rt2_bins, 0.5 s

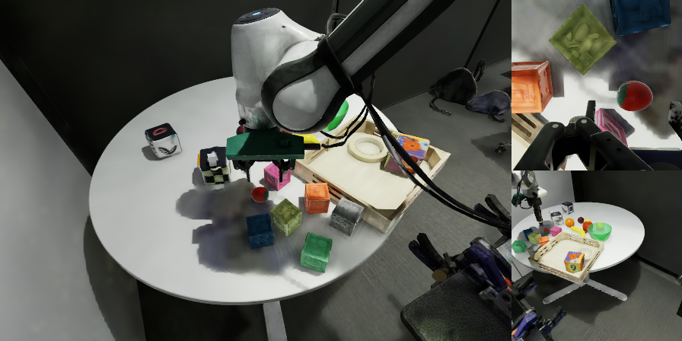R 546 362 99, -1 2 -100, 50 87 1, 72. Camera 163 535 554, 65 -26 -71, -44 -90 -8

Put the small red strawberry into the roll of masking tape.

0 132 135 117 128 128 128 46
